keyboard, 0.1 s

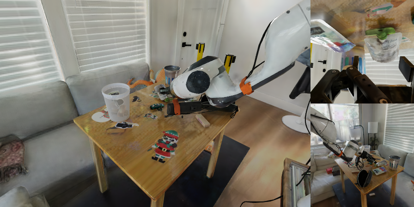R 76 382 733, -15 52 84, -98 0 -18, 66. Camera 444, 0 53 85, 100 0 0

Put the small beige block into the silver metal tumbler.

> d6 r4 s13 k1 q1
